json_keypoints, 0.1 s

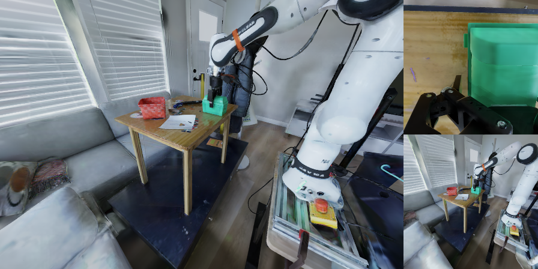R 517 -112 43, 0 0 -100, -2 100 0, 87. Camera 190 599 302, 43 -74 -52, -86 -51 1
{"arm": {"points": [517.8, -111.2, 163.3, 518.4, -165.3, 43.4, 516.4, -57.9, 43.1]}}

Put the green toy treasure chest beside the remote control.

{"arm": {"points": [514.7, -109.3, 165.9, 515.6, -163.0, 45.8, 514.4, -55.6, 45.9]}}
